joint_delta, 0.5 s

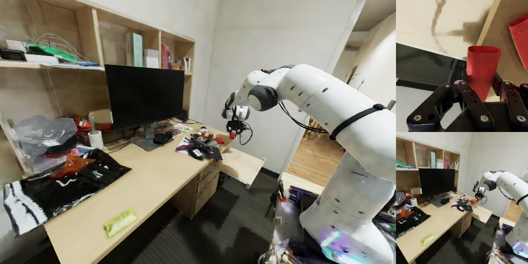R joints -15 64 -38 -82 46 146 9, 525 -559 63, 9 -23 -97, 97 25 3, 40. Camera 233 505 549, 46 -78 -42, -83 -55 11

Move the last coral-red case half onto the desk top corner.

R434654462776450380675461
